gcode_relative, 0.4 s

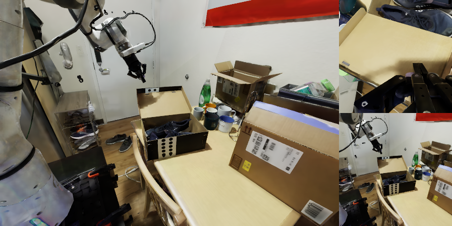R 513 361 321, 35 -39 -86, -94 -8 -34, 0. Camera 181 -390 539, 51 72 -48, 82 -57 3

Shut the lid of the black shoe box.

G91 G1 X0.4 Y54.8 Z-11.4 A-4.7 B-4.4 C0.4 S0.0
